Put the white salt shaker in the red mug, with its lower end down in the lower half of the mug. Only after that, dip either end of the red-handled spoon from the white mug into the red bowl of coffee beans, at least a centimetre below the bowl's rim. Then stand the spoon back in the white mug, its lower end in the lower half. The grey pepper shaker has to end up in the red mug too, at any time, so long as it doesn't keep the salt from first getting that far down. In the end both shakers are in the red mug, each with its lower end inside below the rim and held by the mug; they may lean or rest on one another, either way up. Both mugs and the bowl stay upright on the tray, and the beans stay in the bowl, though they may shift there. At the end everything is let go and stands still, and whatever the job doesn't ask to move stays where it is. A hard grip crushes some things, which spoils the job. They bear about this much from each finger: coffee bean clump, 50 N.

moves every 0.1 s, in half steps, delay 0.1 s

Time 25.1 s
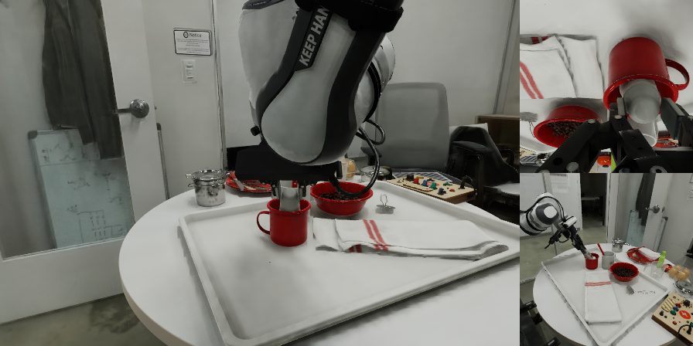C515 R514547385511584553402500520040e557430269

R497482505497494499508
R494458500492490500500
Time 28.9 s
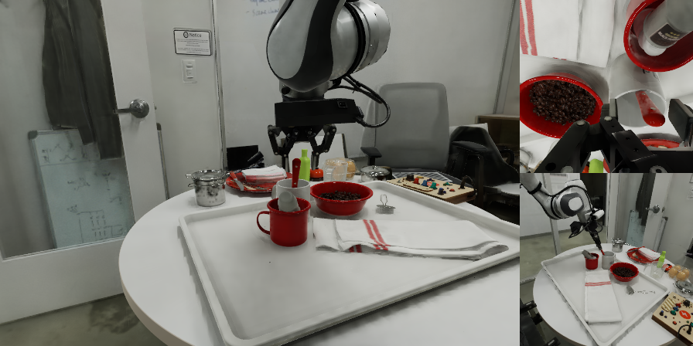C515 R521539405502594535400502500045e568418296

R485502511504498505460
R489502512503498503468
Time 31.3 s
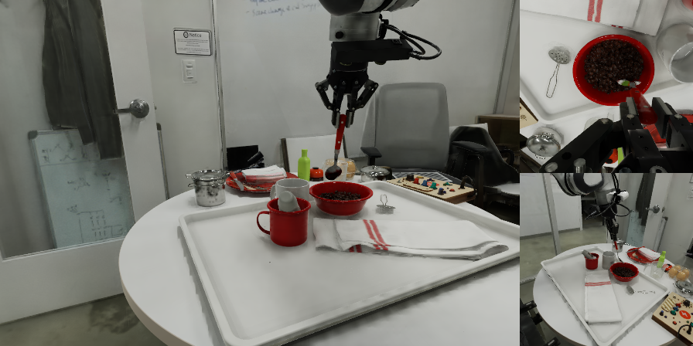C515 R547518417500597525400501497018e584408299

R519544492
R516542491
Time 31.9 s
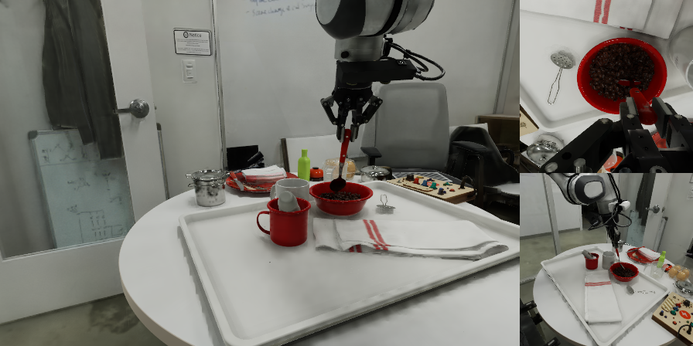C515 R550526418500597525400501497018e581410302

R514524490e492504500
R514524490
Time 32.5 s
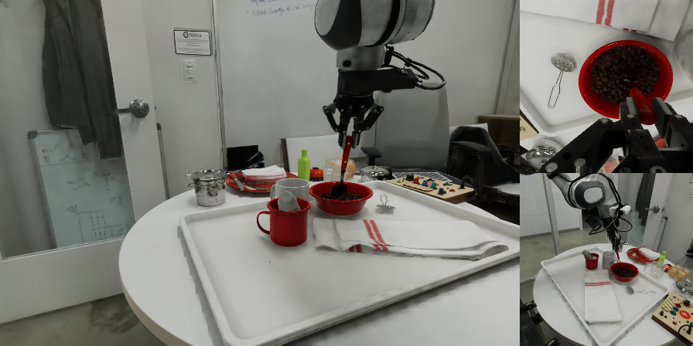C515 R551530418501597525400502497018e578412303

R507504487
R507504487
R507504487
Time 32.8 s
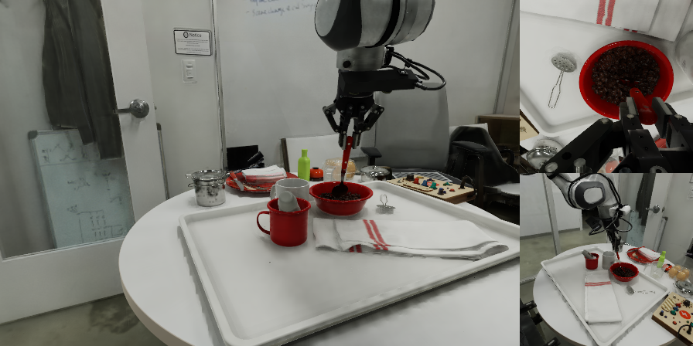C515 R551530418501597525400502497018e578412303

R503502491
R501498491
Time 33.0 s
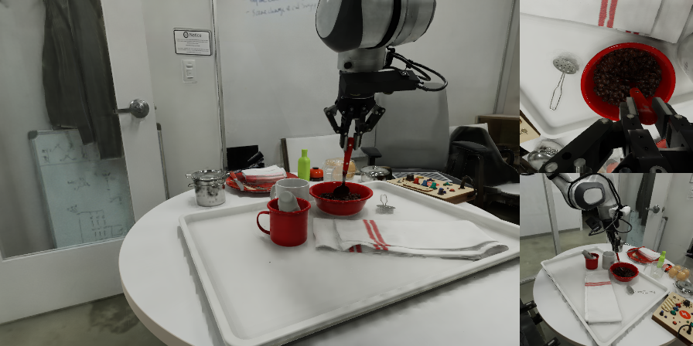C515 R552531418501597525400502497018e578412303

R498496492
R496496495
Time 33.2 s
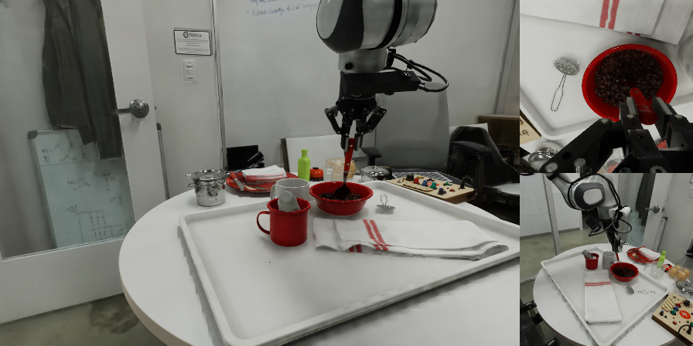C515 R552531417501597524400502497018e578412303

R496496495
R497496497
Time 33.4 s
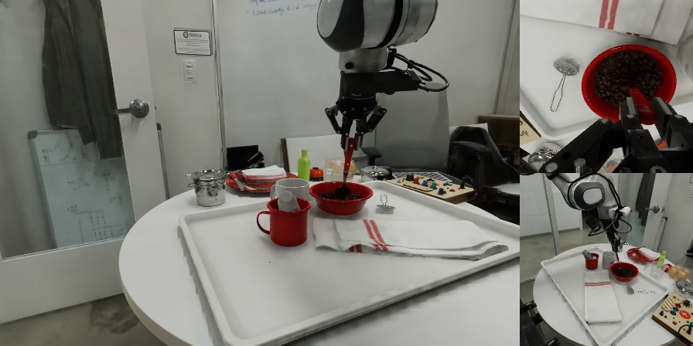C515 R552531417501597524400501497018e579412303

hold
hold
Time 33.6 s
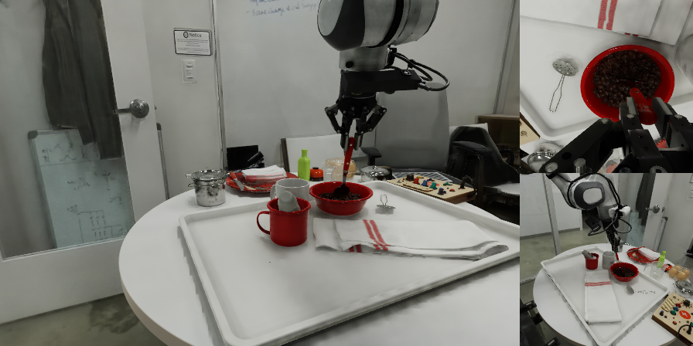C515 R552530417500597524400501497018e579411302

hold
hold
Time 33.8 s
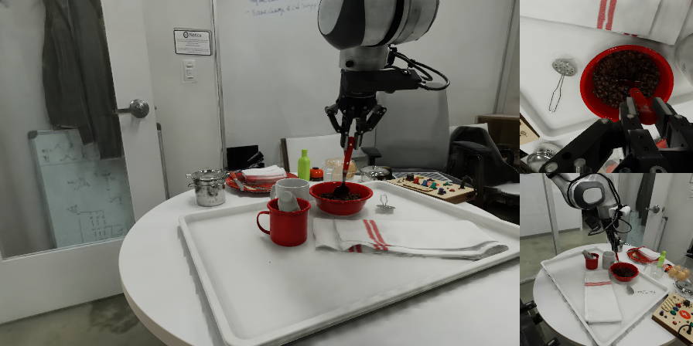C515 R552530417500597524400501497018e579411302

hold
R496478495
R491456490504500499490
R473422481506500500490
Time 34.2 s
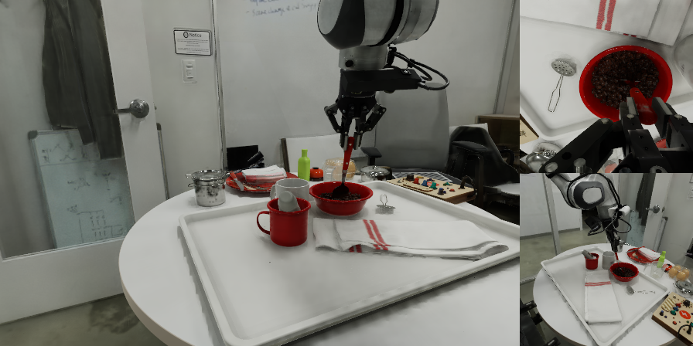C515 R551529417500597525400501496018e580411302

R459398469507502502490
R440410460505504503490
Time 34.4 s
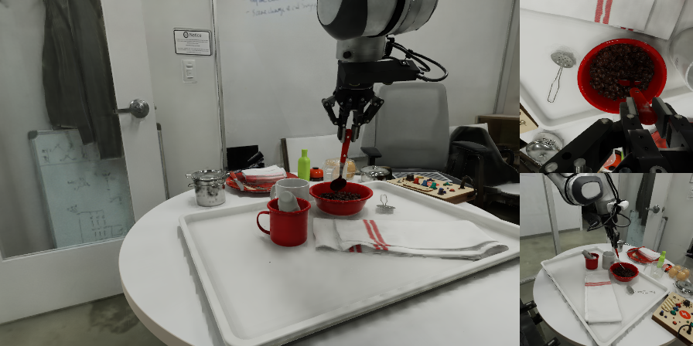C515 R550525417500596527400502495018e580410300

R430430455e512484452
R433452460498506501490
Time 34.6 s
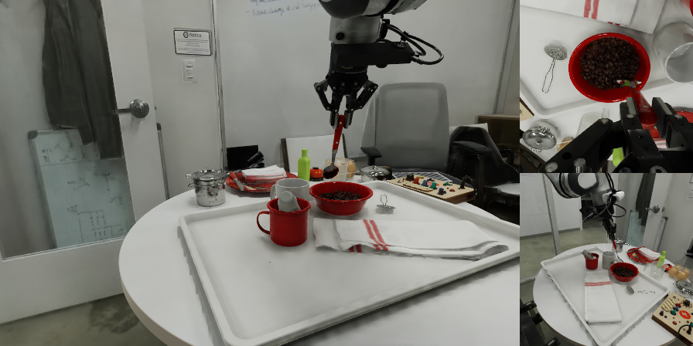C515 R543516413498595530400500494018e584407295

R432462469497506497490
R428464476498506494490
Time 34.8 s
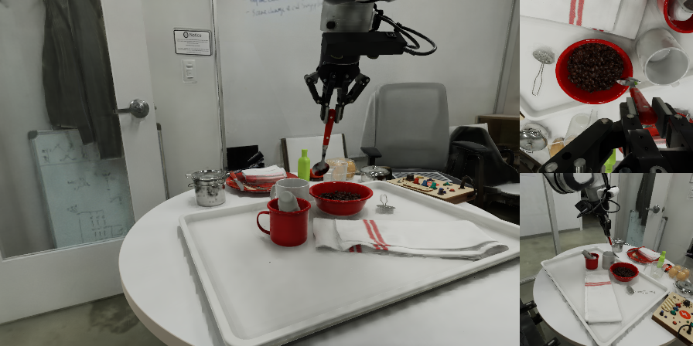C515 R537513409496596529400498494018e585406292

R428464483500506494490
R428490491501508491490
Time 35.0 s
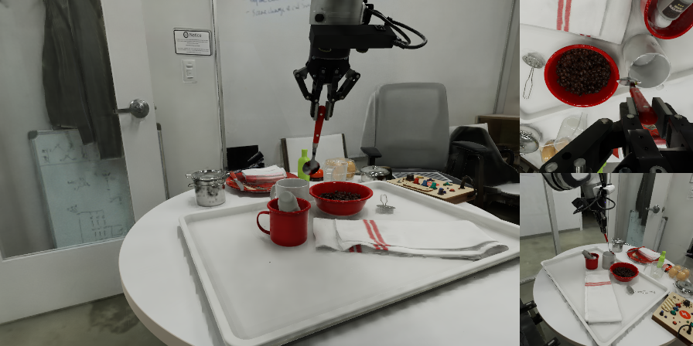C515 R531511406495596528400497494018e584406291

R427518495501508491490
R440532502501508491490
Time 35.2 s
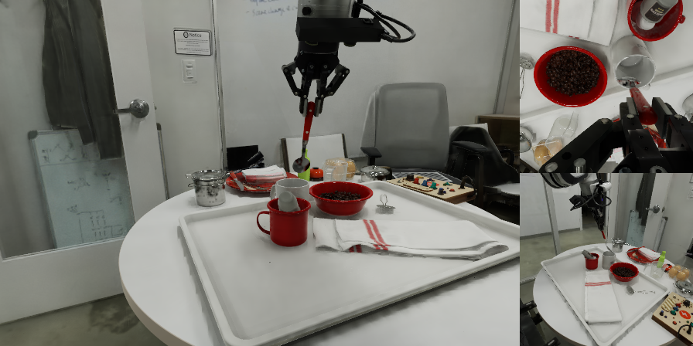C515 R525510404495596528400496493018e582407290

R462560514501508491490
R484578528501508491490
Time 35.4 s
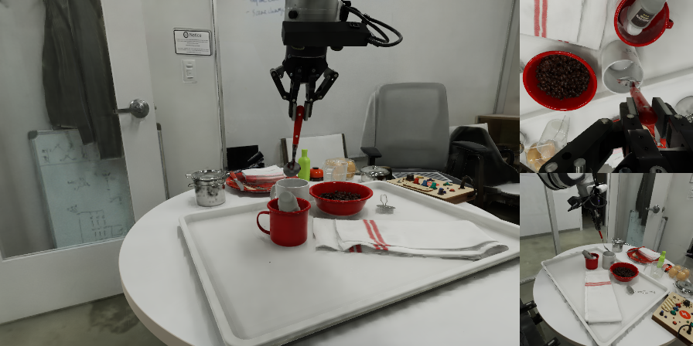C515 R520511403495596528400497493018e580408289

R496582535502508493490e423560513
R500584540503506495490e428560518
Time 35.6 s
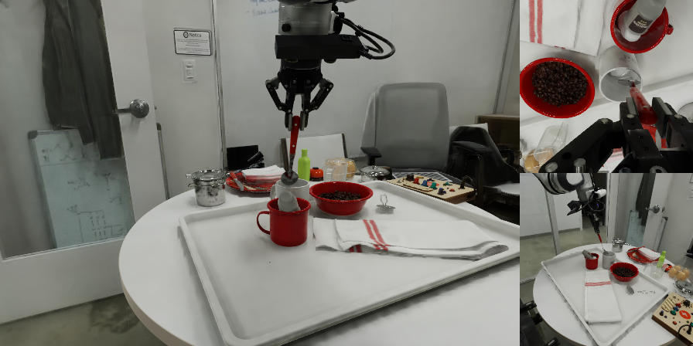C515 R518518402497596527400498495018e575411290

R500582540505504494490
R499572536505502494490
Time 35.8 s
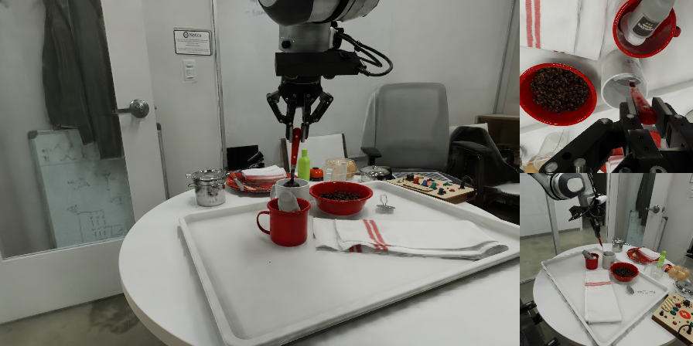C515 R519524403498596527400499496018e571414291

R498560534
R497548530
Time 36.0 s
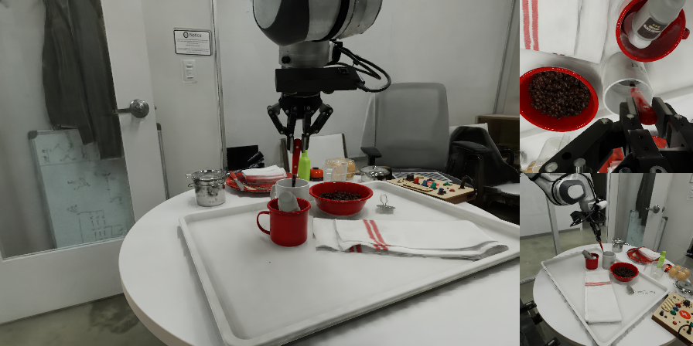C515 R520529404499596528400500496018e568417292

R496540528
R496526526
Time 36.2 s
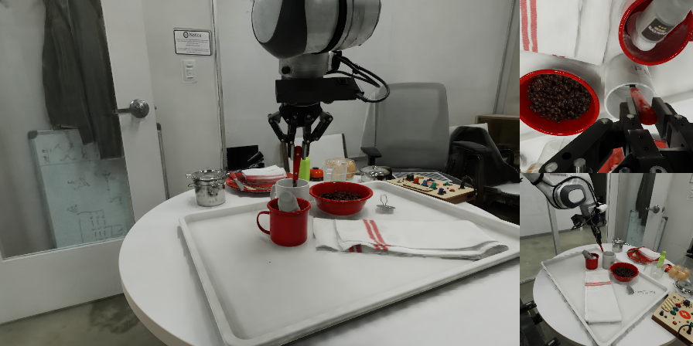C515 R520533405499596528400500496018e566419292

R495516525
R494510521
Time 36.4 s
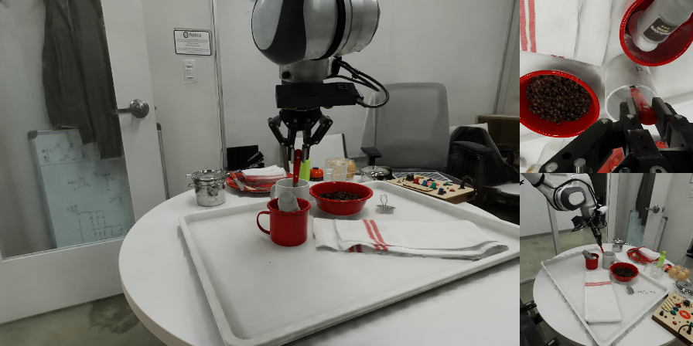C515 R520534405499596528400501496018e566420293

R494508521
R493506519502502499526
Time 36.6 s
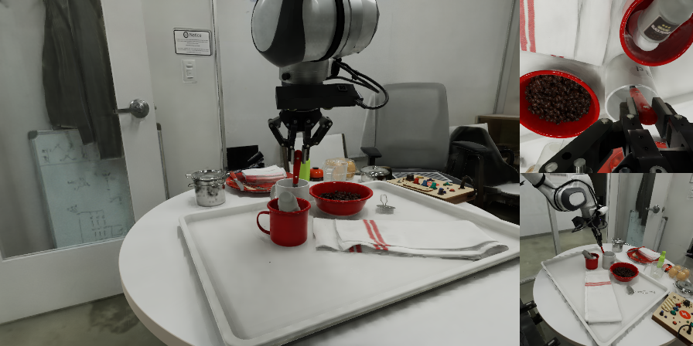C515 R520535406499596528400500496018e565420293

R495506512502500499526
R498504507500500500526
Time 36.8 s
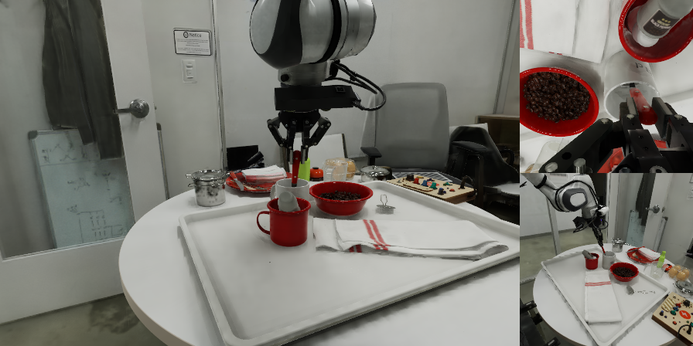C515 R519535408499596529400500497021e564421294

R498502501500500500520
R500474494500500500511
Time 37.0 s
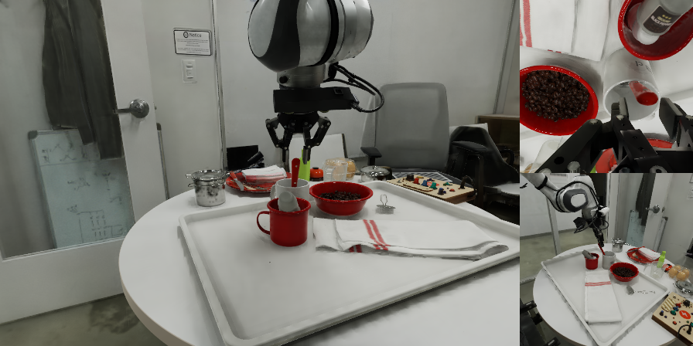C515 R519536408500596529400501497037e564422294

R500448485
R503414476
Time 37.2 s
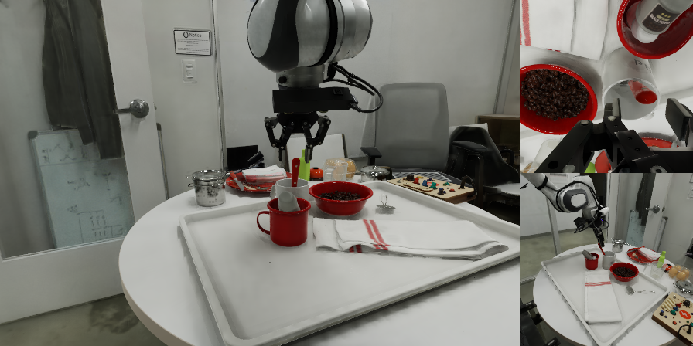C515 R519535409500595530400501497045e563422294

R507388462
R509394453494502500500
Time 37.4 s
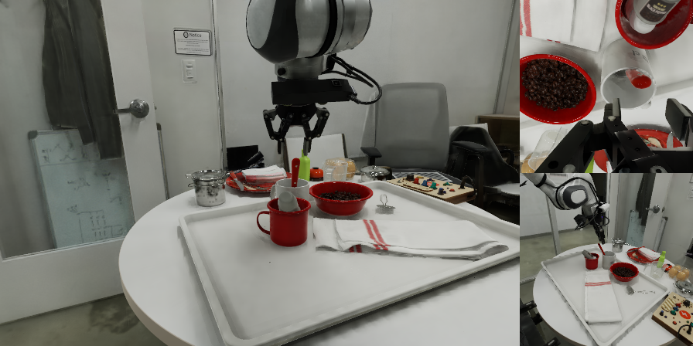C515 R518532410500595531400501496045e564421293

R511412453492504500500e553448461
R517448459492504500500e540464473
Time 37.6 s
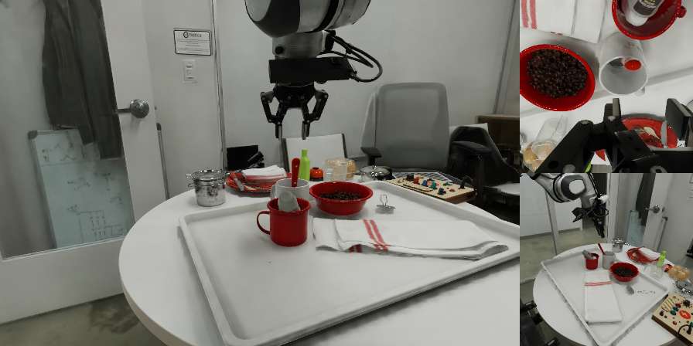C515 R517521408499595532400501495045e567418289

R521478466492504500500
R523496472493504498500
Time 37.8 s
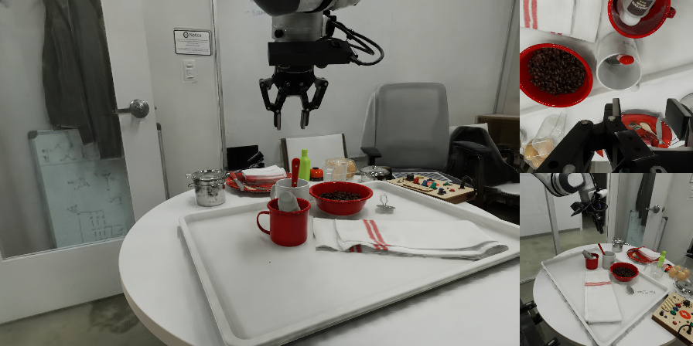C515 R516516407498595531400499495045e569416288

R523504474493504498500
R523504474495504497500
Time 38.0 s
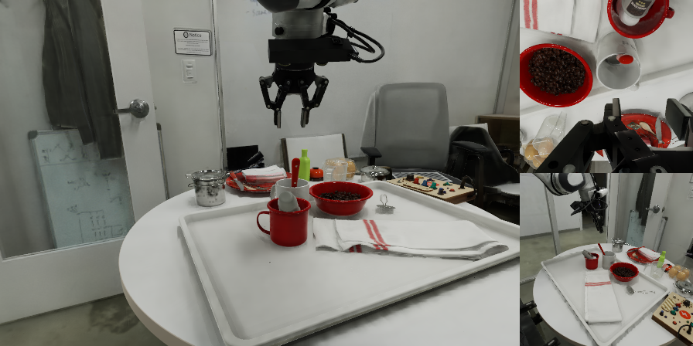C515 R516516407498595531400499495045e570415288

R521502475495504497500
R518500478495504497500
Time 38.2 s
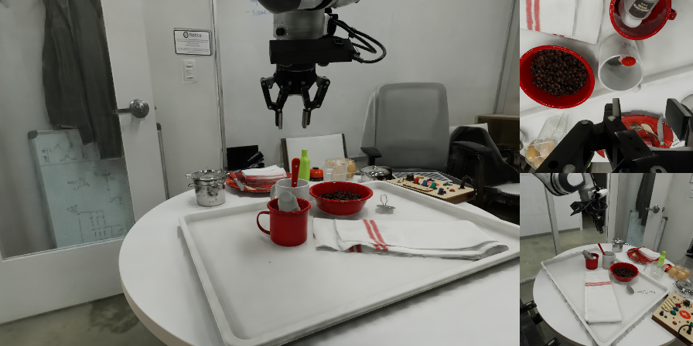C515 R517516406499595531400500495045e570415287

R511498482
R505496490
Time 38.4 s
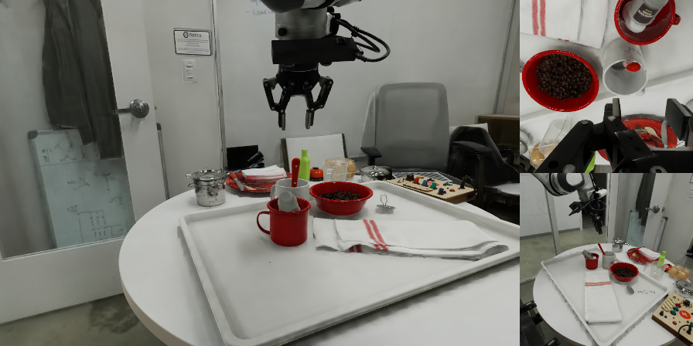C515 R519517405500595530400501496045e570415287

R501498497
R500498500
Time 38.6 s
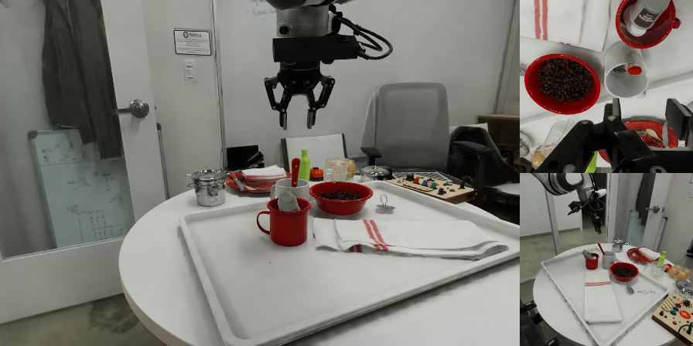C515 R519516404500596529400501497045e571414287

hold
hold
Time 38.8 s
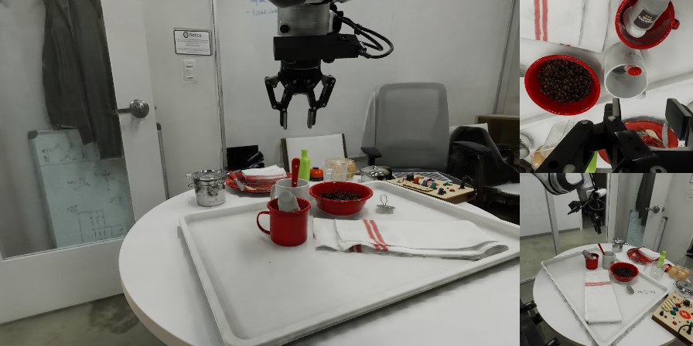C515 R519516403499596528400500497045e572413287

hold
hold
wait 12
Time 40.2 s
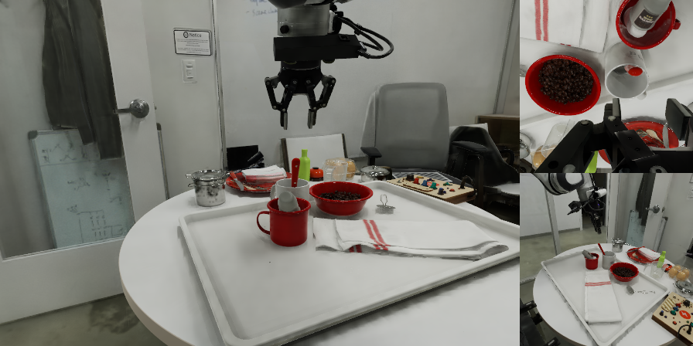C515 R519516403500596529400501497045e572414287

hold
hold
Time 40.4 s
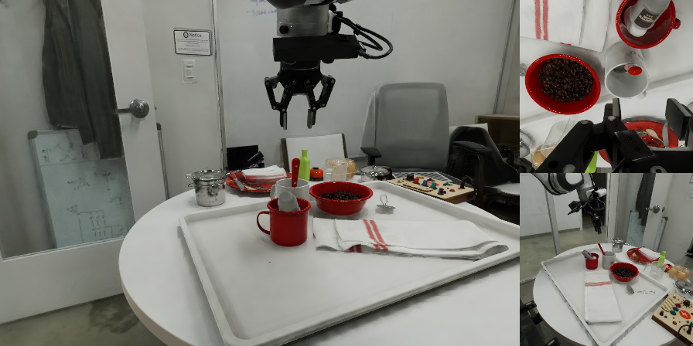C515 R519516404500596529400501497045e571414287

done
